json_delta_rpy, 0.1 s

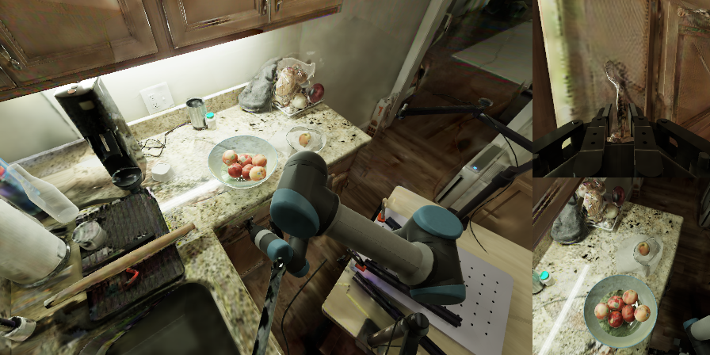R 543 230 -116, 78 -23 -58, -56 17 -81, 19. Camera 153 578 832, 41 -49 -77, -77 -64 0

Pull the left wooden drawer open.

{"arm": {"position": {"x": 0.9, "y": 0.4, "z": 0.2}, "grip": 0.14}}
